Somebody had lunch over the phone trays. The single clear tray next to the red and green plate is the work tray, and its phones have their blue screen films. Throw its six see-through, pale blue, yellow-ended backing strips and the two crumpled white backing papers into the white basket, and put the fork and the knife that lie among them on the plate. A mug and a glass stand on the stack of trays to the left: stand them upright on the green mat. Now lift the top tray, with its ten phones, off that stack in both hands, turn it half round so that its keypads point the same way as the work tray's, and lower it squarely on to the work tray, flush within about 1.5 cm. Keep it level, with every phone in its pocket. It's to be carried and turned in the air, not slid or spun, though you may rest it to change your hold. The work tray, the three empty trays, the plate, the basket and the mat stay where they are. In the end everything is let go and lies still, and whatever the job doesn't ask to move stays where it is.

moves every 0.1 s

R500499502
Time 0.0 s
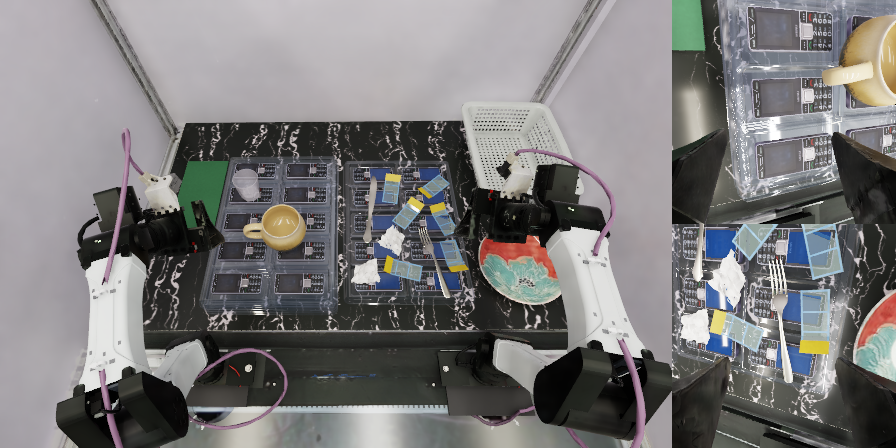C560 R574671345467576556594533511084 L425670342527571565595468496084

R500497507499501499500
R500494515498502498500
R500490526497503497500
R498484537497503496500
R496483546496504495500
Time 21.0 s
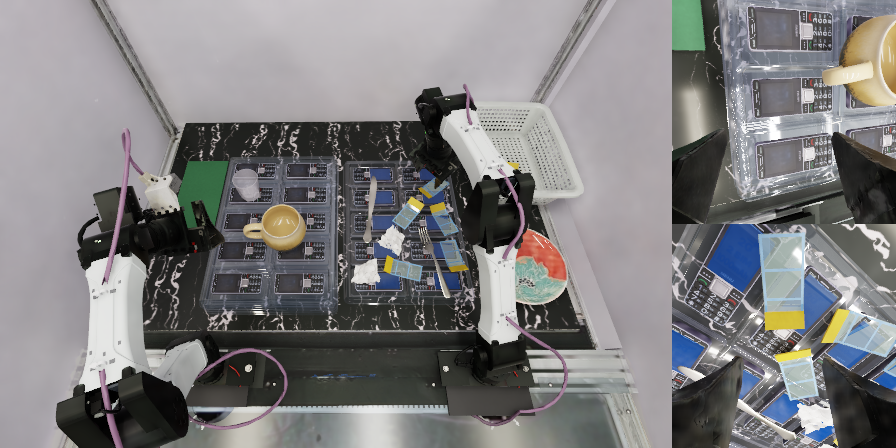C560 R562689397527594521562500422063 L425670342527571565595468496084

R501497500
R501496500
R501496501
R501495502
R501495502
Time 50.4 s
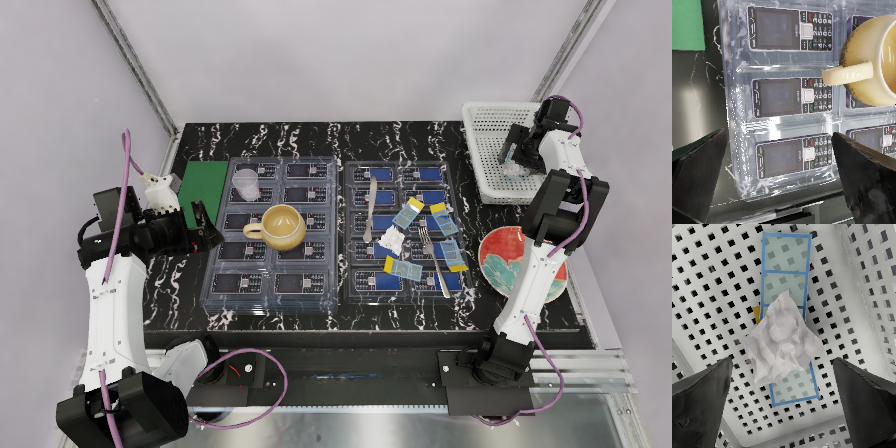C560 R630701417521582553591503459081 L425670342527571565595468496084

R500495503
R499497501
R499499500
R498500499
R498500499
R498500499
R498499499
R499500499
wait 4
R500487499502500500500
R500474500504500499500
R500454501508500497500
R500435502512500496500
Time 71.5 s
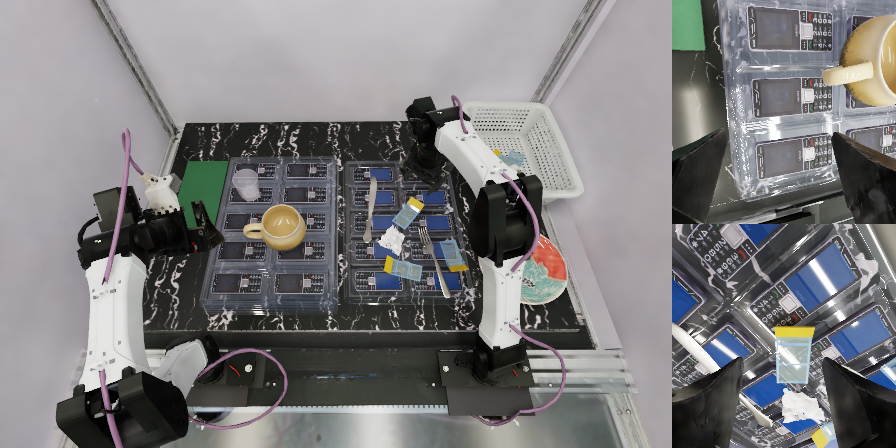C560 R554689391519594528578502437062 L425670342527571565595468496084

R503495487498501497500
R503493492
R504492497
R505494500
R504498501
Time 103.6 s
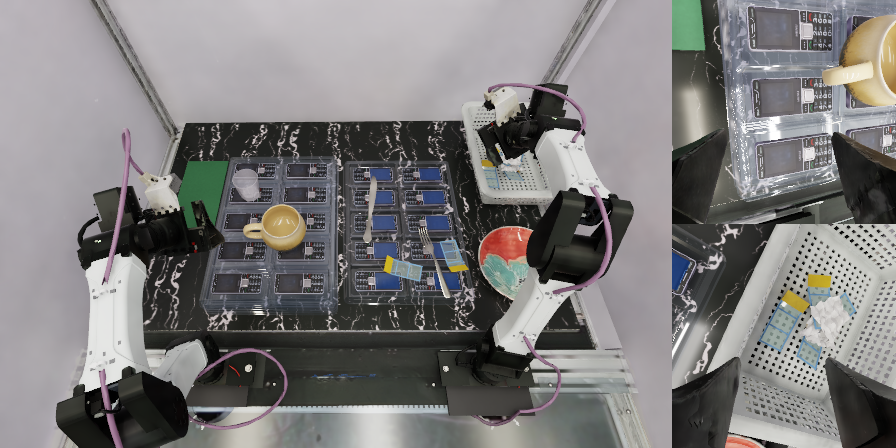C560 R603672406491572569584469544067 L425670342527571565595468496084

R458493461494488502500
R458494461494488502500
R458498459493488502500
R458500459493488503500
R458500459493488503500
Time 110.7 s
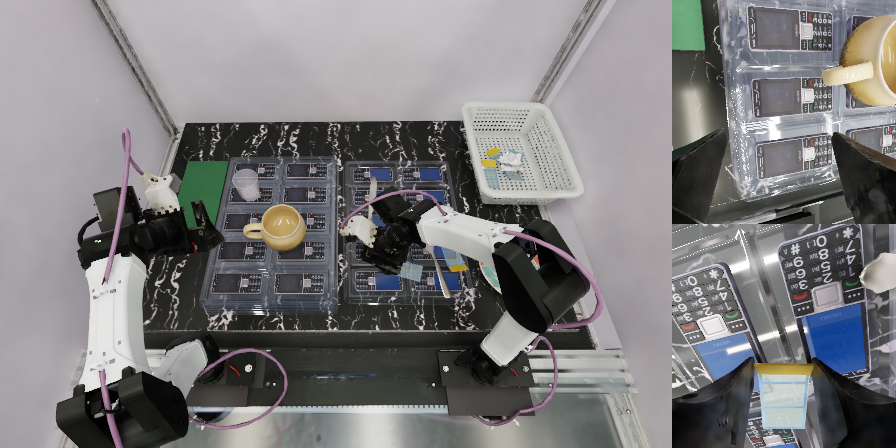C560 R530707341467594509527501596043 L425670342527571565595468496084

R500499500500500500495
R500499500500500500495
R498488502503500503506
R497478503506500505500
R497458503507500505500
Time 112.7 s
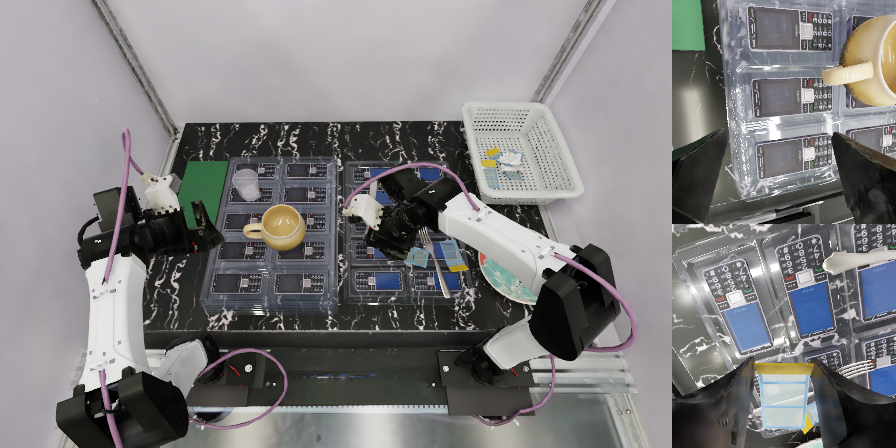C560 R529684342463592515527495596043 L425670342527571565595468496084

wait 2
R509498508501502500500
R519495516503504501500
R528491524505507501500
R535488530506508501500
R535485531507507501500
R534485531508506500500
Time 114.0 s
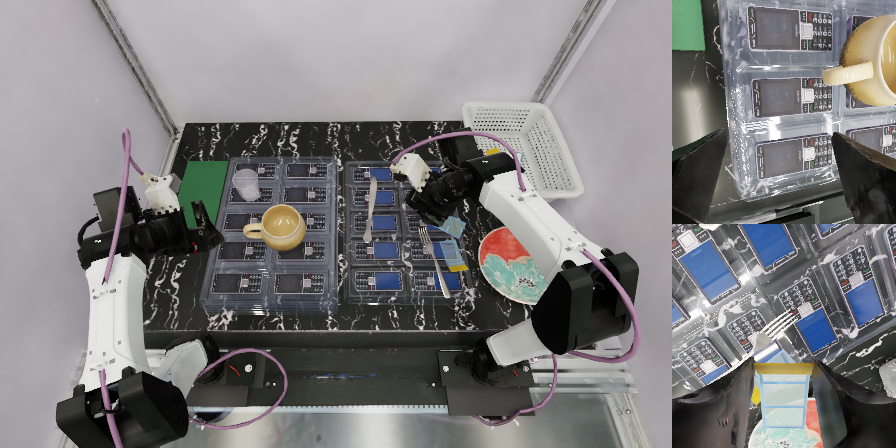C560 R553675362467587536549484586043 L425670342527571565595468496084

R533491531506506500500
R534493532506506500500
R533496532505506499500
R533497534505506500500
R533496536506506500500
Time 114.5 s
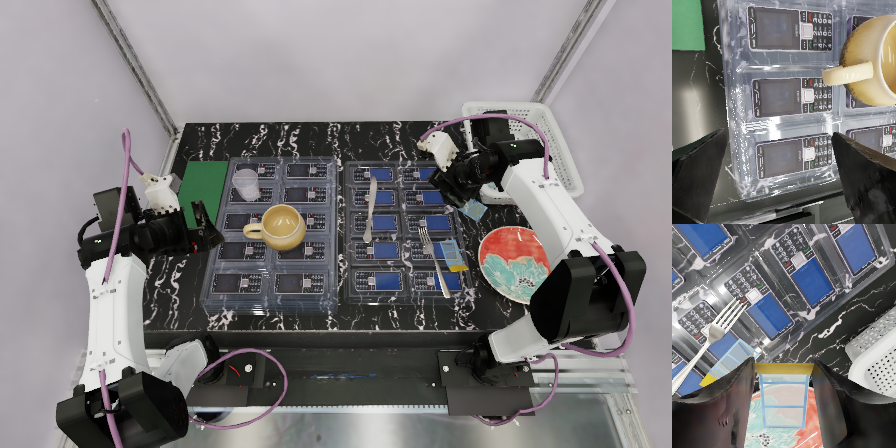C560 R567669372471584545559478578043 L425670342527571565595468496084

R534496537506506500500
R535497537507506500500
R535498538507506499500
R535499539507506498500
R536500540507506497500
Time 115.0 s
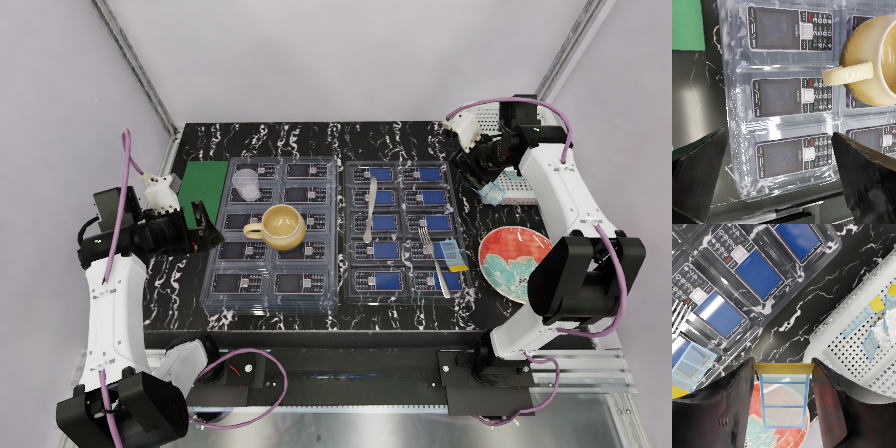C560 R580666383476581553567474570043 L425670342527571565595468496084

R537502540508507497500
R539503539508507497500
R541504539508508496500
R542503541508508495500
R542503541508508495500
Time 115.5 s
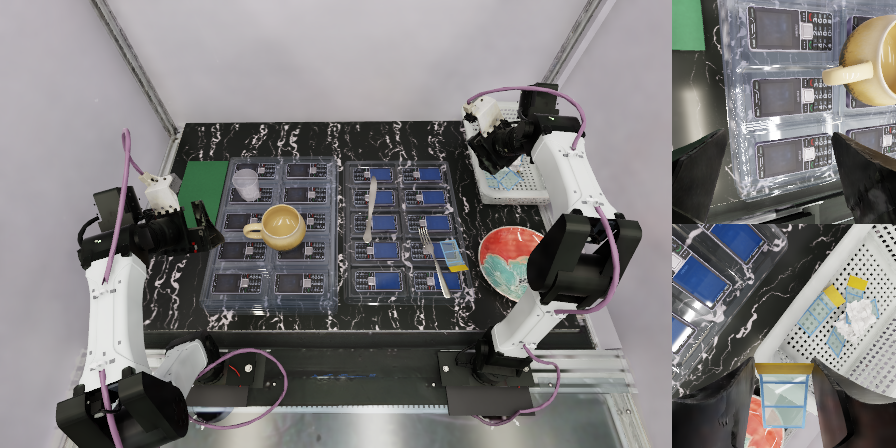C560 R593666394483577561573468561043 L425670342527571565595468496084

R543503540508509495500
R545503540508509494500
R547503539508510494500
R547503540508510494500
R547505539508511494500
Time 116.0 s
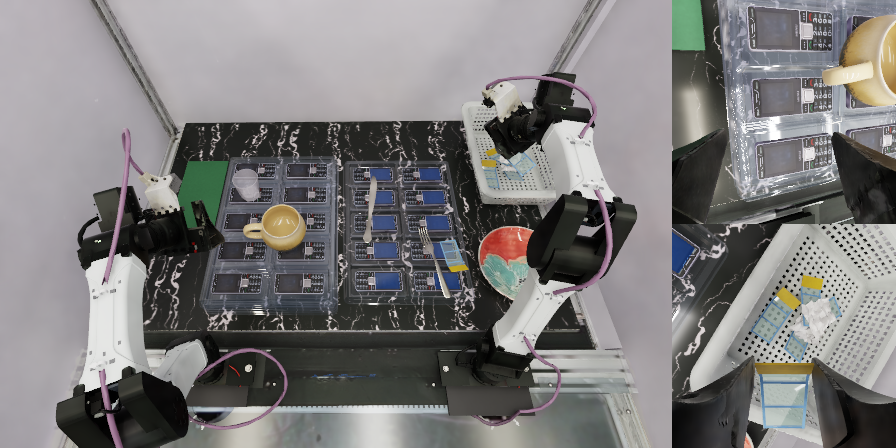C560 R606666407491573568577462551043 L425670342527571565595468496084

R547507538508512494500
R546513537508513494500
R545518536508514494500
R541528532504512496500
R537535529499509498500
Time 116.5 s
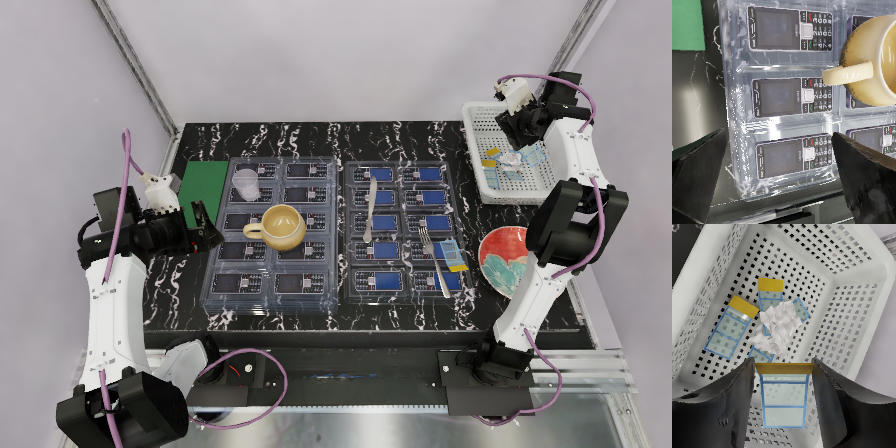C560 R618671417501569572580456541043 L425670342527571565595468496084

R530541522495507500500
R523545515493505500500
R516540504492505501500
R511537500493504501500
R510531500494504500500
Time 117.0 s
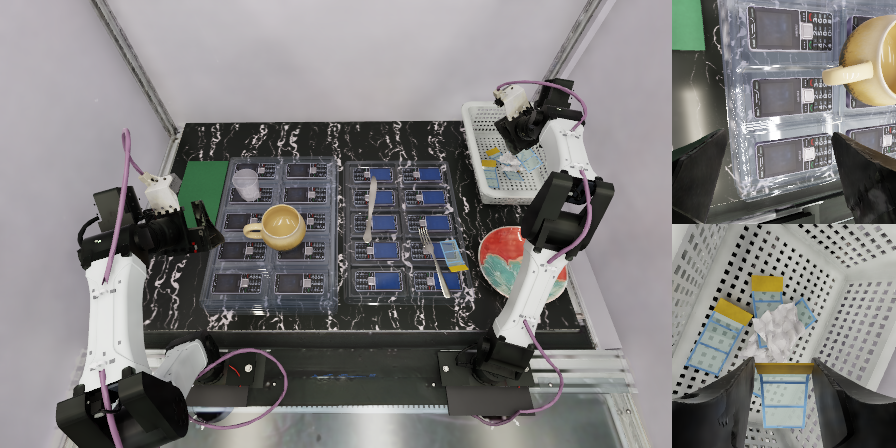C560 R623683422502574567582460542043 L425670342527571565595468496084

R511529501495504500500
R511530501495504500500
R510528500495503499500
R510526499496503499500
R510522499496503499500
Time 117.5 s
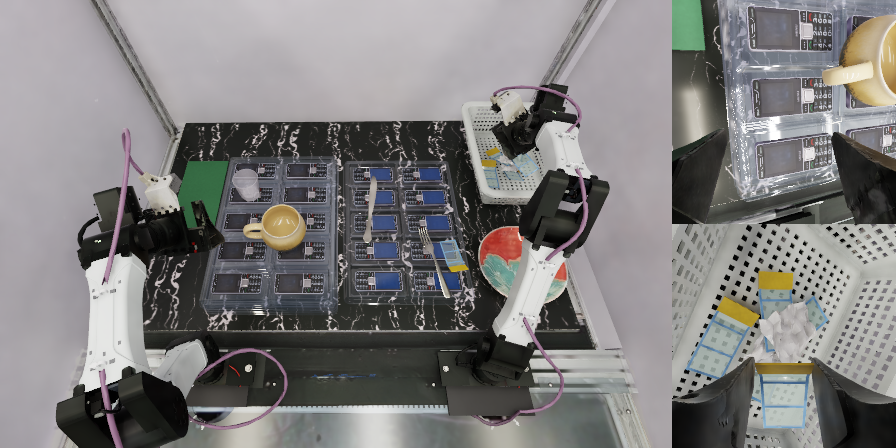C560 R623688422501576565582463543043 L425670342527571565595468496084

R510522500497503499500
R510524500496503499500
R510525500496503499500
R510522500497503499500
R510518500497503499520
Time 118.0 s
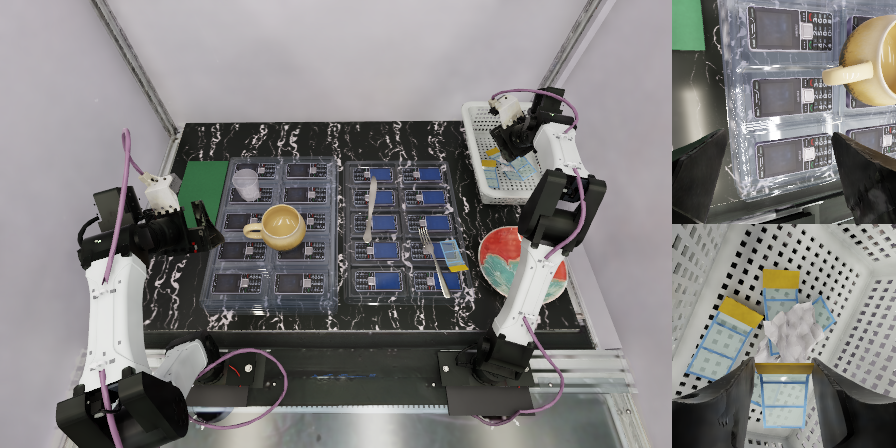C560 R623692423500578563582464544045 L425670342527571565595468496084

R510514500498503499520
R510514500498503498516
R510515499498503499500
R510516498498503499500
R509514498498503499500
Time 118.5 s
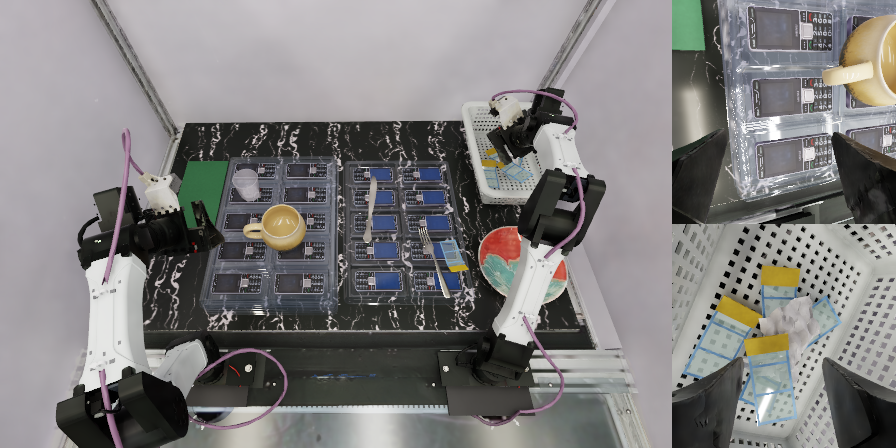C560 R624693422501578562583465544062 L425670342527571565595468496084

R507510499499503499500
R504505500
R501502501
hold
R498502500
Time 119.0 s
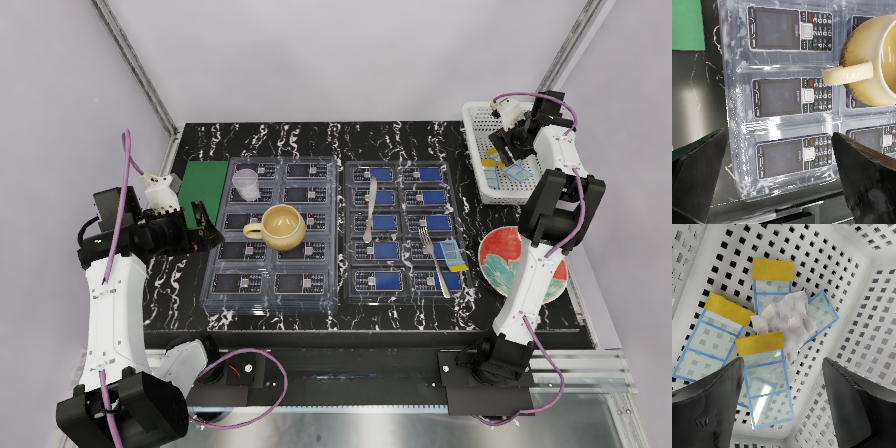C560 R626695423503578562583464542062 L425670342527571565595468496084

R498502499
hold
hold
hold
R499499500
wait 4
R499485500502499499500
R499472501505499498500
R499451501509499497500
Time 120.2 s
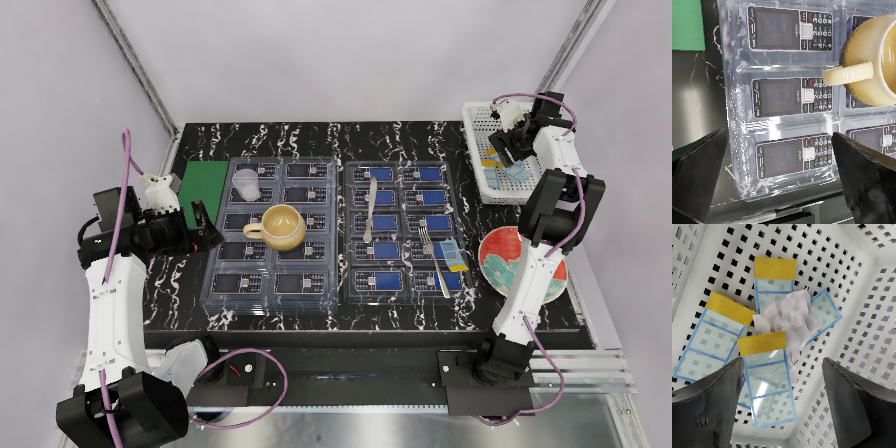C560 R626696422503579561584464542062 L425670342527571565595468496084

R499431501512499496500
R492420498514500496495
R492428499513500496495
R486436494511502497492
R475457490505504499492
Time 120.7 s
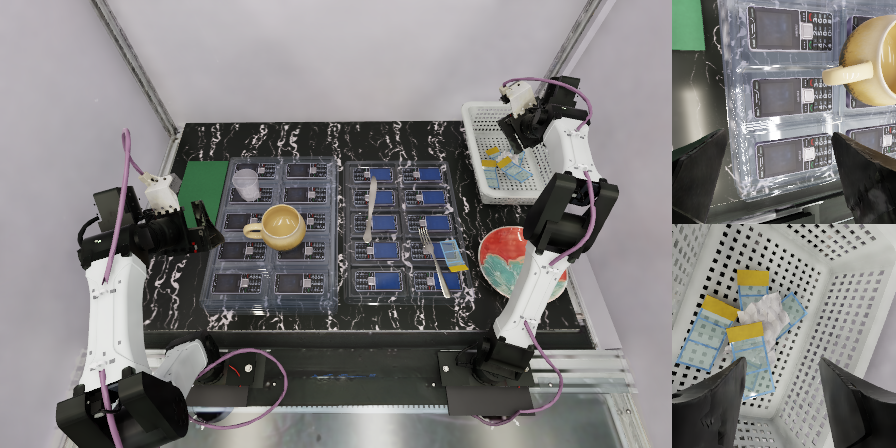C560 R625678421506572569583458536056 L425670342527571565595468496084

R463474485500507502492
R454480483498508503492
R452481480497509503492
R456480477497510503492
R460479476498511503492
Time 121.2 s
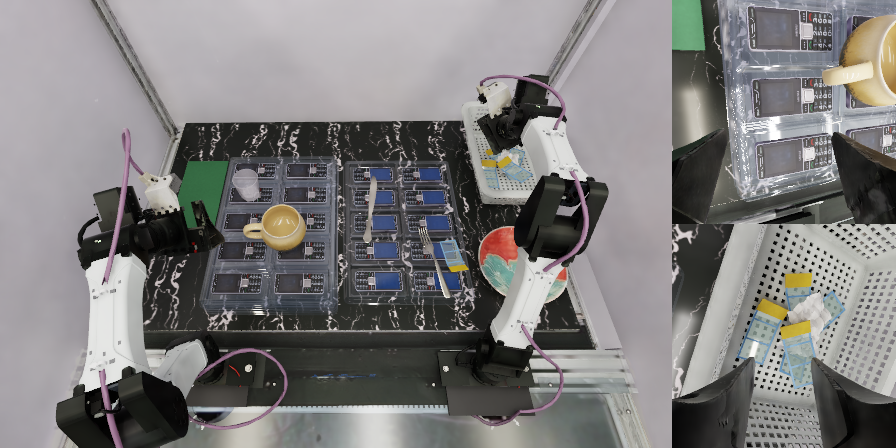C560 R608678416507576565587463533042 L425670342527571565595468496084

R461481475497512504492
R461483475497512504492
R459484475496512504494
R459487474496511504500
R459488473496511504500
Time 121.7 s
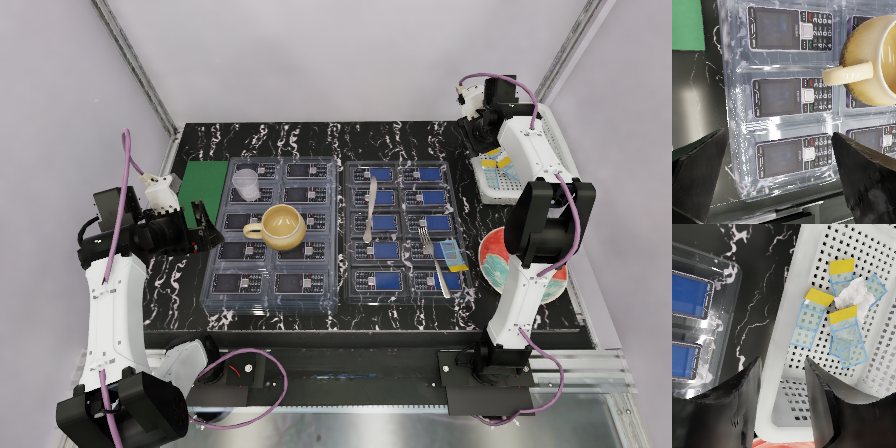C560 R592677410510580559592470526033 L425670342527571565595468496084

R460489472496512503500
R461489473496512503500
R461489473496512504500
R462491473497511504500
R463491473497511505500
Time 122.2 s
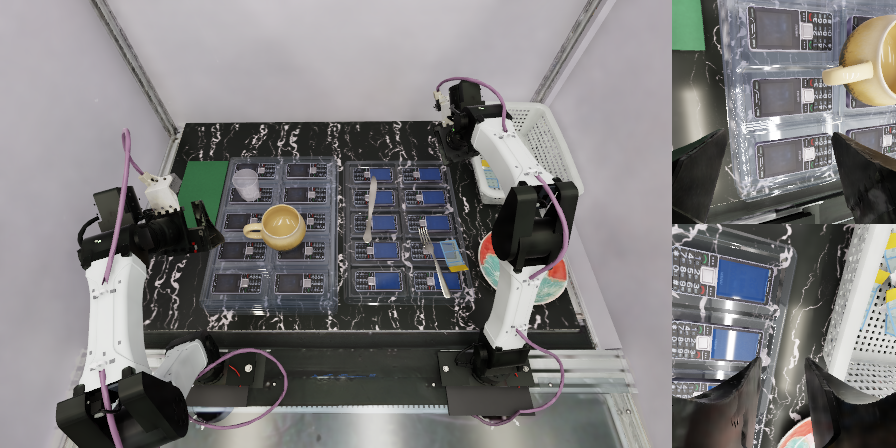C560 R575680403510585552596477518033 L425670342527571565595468496084

R463492473497511505500
R462491474497511505500
R462493474497511504500
R462495473497510504500
R463496474497510504500
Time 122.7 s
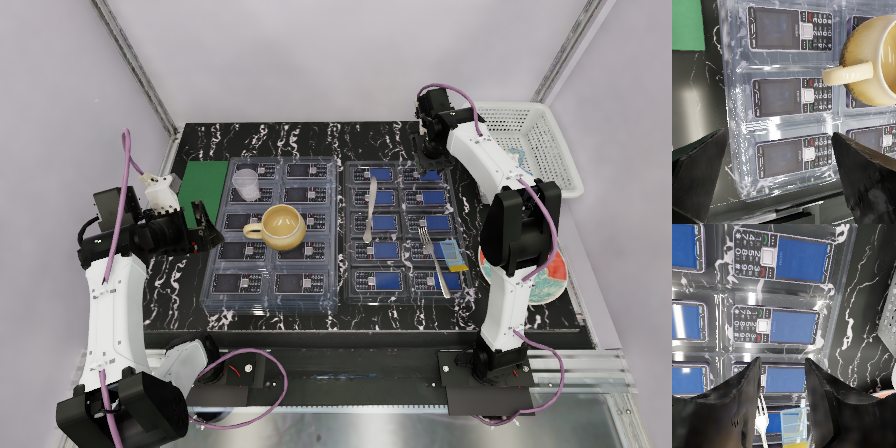C560 R559682396509588547598485510033 L425670342527571565595468496084

R463498474497511504500
R464499474497511504500
R464501475496511504500
R464503475495510504500
R465505475495510503500
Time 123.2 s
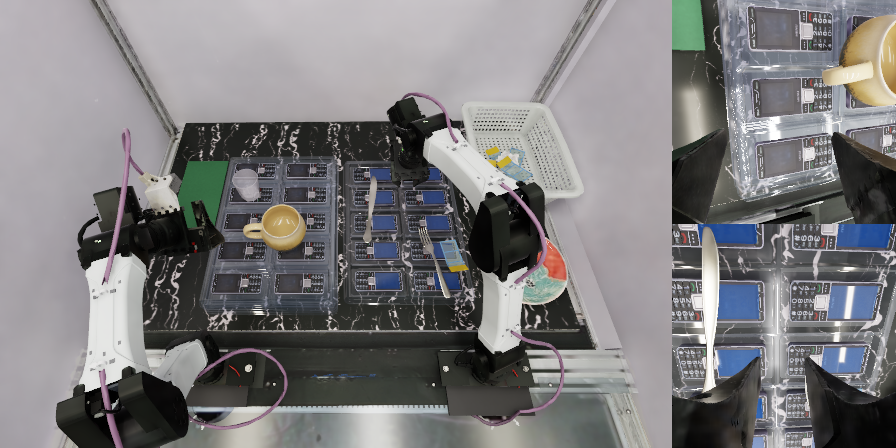C560 R543684388506590543600493501033 L425670342527571565595468496084

R464508476495510503500
R465509479495510503500
R475508484495508501500
R479507487496507501500
R482503489497507501500
